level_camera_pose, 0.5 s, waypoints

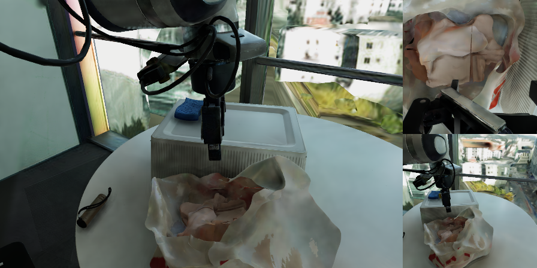R 31 261 437, 9 100 -4, 12 3 99, 84. Camera 466, 0 47 88, 100 0 0
R508565359509600496512503599084

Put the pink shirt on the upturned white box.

R506576338508597479506521598085
